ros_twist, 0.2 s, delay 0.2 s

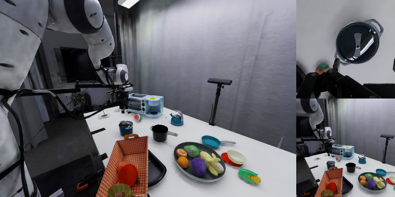R 478 407 194, 0 1 -100, 66 75 0, 88. Camera 166 -324 497, 57 78 -26, 80 -60 -3

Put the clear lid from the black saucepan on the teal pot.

finished: true
